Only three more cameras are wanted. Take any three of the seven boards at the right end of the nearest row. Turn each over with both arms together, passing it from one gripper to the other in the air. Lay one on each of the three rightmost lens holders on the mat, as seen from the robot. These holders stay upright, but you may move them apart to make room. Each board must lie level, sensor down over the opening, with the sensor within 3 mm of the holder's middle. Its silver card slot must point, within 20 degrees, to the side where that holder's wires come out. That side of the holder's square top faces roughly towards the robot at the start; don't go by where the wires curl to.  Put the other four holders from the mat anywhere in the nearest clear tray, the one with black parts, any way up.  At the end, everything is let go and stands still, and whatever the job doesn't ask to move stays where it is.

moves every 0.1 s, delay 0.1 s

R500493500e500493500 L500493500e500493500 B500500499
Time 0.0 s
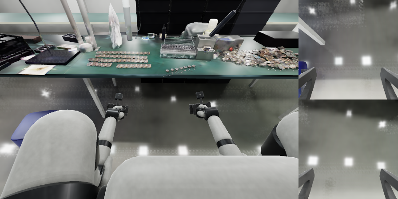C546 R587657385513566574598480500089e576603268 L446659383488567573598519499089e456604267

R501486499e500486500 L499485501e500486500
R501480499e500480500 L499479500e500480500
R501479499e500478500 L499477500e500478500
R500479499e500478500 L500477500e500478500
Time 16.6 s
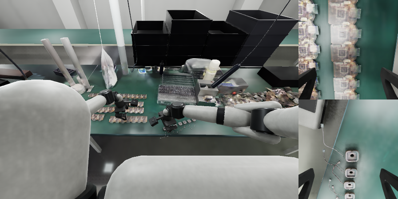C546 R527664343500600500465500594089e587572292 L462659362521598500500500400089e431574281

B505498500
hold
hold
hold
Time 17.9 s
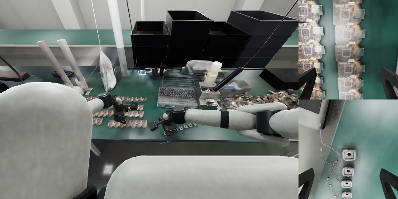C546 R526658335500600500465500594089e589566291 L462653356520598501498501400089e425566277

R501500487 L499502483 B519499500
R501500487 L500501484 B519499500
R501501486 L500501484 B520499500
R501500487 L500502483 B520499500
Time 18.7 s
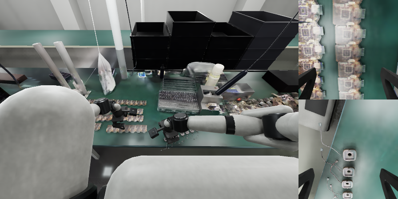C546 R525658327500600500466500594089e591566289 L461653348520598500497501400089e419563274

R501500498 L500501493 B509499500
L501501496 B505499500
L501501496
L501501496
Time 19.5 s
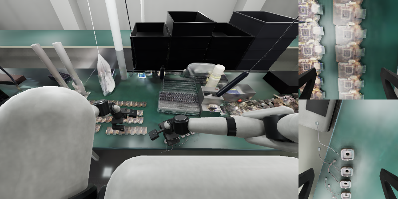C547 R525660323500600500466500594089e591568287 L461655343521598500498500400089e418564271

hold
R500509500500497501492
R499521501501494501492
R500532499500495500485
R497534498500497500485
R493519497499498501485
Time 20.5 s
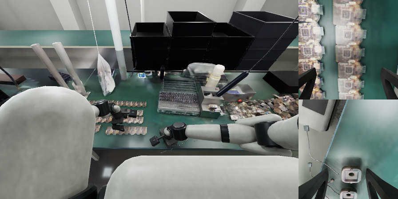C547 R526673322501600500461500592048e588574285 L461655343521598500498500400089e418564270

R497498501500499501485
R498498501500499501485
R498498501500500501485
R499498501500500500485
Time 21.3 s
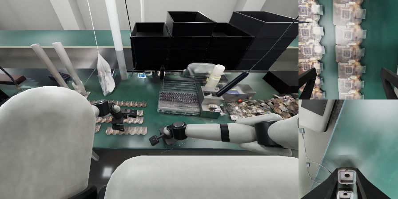C547 R525671324499600502459498591022e589573286 L461655343521598500498500400089e418564270

R513467542506505499490
R514473542507505498490
R511480535505504499490
R510484531504504499490
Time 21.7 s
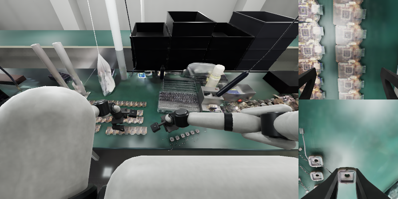C547 R528659339499599511464490593022e590567289 L461655343521598500498500400089e418564270

R511490532504504499490
R507493535505503500490
R506496535505503500490
R505497535506503500490
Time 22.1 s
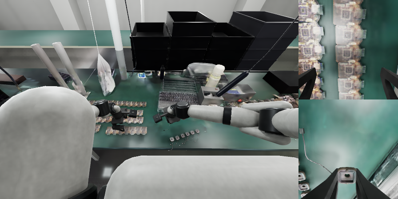C547 R532656352501599516469485594022e589566291 L461655343521598500498500400089e418564270

R505497537506503500490
R505498536506503500490
R505498535506503500490
R505500533506503500490
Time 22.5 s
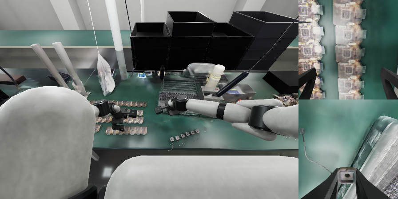C547 R535655368502597525474476594022e584567294 L461655343521598500498500400089e418564270

R504500530505503500490
R501500519503502500490
R499503515
R500506515502500500490
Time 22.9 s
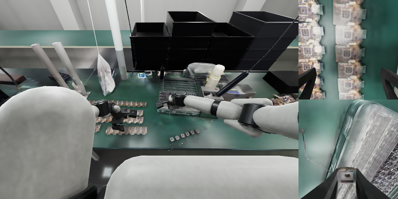C547 R537655379503595531477471593022e579569296 L461655343521598500498500400089e418564270

R503505514
R500505509501501500490
R499503508
R499503507
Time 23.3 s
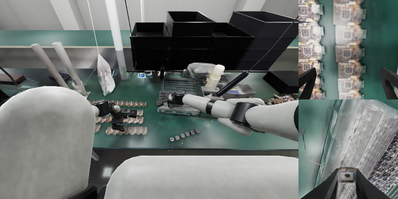C547 R538657384504594533479469593022e574570298 L461655343521598500498500400089e418564270

R500502506501500500490
R501502506
R500503506
R500503505501500500490
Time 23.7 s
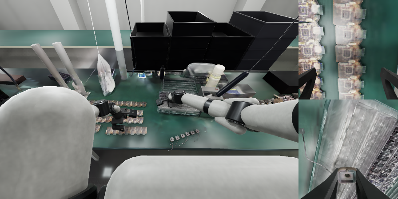C547 R539658387504594534479468592022e571570299 L461655343521598500498500400089e418564270

R499501502
hold
hold
hold
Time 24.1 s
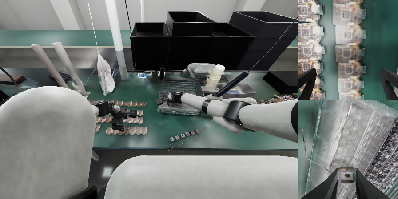C547 R538658388504594535479467592022e570570299 L461655343521598500498500400089e418564270

R500500499500500500537
R500499499500500500537
R499491487498499500527
R500484475497499500508
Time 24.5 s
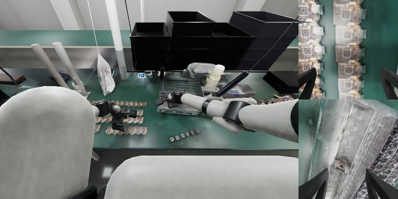C547 R538658387503594535479467592053e571570299 L461655343521598500498500400089e418564270

R503489465493499500500
R509495465492499499500
R507499463491498499500
R504499474494499499500
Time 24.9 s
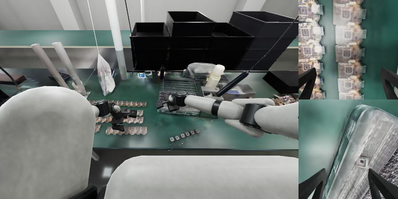C547 R536655375501596527475474593057e581568295 L461655343521598500498500400089e418564270

R504498475494499500500
R503497469492498500500
R502498461491497499500
R504498474494499499500
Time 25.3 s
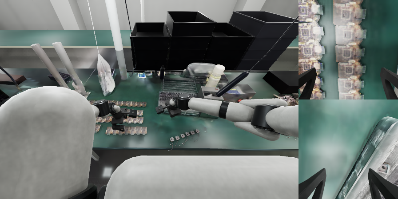C547 R536655363500598518471482594057e587566293 L461655343521598500498500400089e418564270

R503499475494500500500
R503500468493499500500
R501503460491498499500
R503502472494499499500
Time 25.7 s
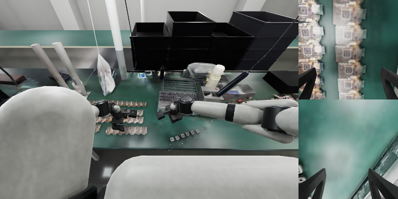C547 R535655351499599510468490594057e591564290 L461655343521598500498500400089e418564270

R503506476496500499500
R502512471496500499500
R500517464495499500500
R500513473496500500500
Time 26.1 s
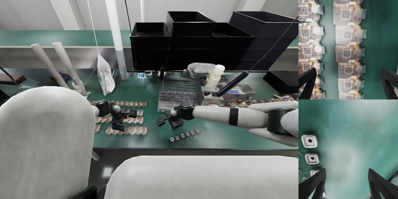C547 R535659341499600505466495594057e593565288 L461655343521598500498500400089e418564270

R503510480
R501509483
R501510482
R502510483498500500500
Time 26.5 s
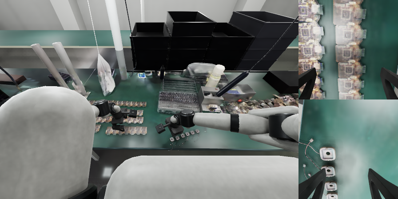C547 R534663333499600502466497594057e594567286 L461655343521598500498500400089e418564270

R502507489
R502505491
R501504491
R501504490
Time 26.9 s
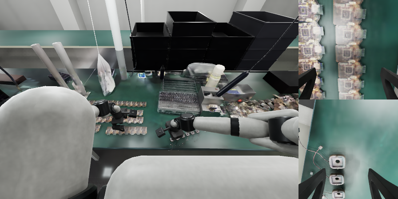C547 R534666330499600501466498594057e594568285 L461655343521598500498500400089e418564270

R502504492
R502504491
R503503493
R503501496
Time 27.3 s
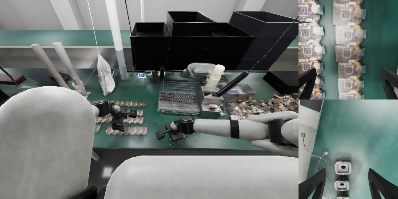C547 R534668327498600501466498594057e594569284 L461655343521598500498500400089e418564270

R503499498
R502499498
R502499498
R502499498
R502499499
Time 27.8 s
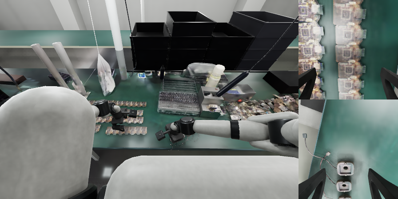C547 R534669327499600501466499594057e594570284 L461655343521598500498500400089e418564270

R502499500
R501499500
R500498500
hold
hold
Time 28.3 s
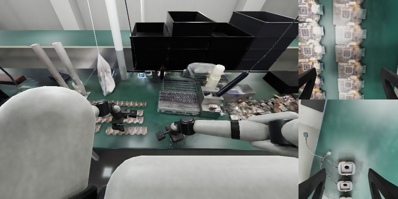C547 R534669326499600501467499594057e594570284 L461655343521598500498500400089e418564270

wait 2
R500507499499499499492
R500515499498499499492
R499513498498499500485
R495504497499499501485
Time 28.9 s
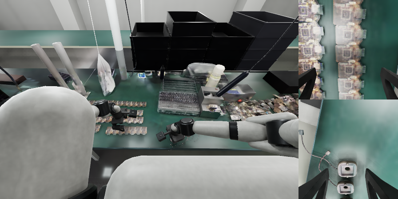C547 R536672326501600500466500594047e593571284 L461655343521598500498500400089e418564270

R496499500500499501485
R497498502500500501485
R497498501500500501485
R497498501500499501485
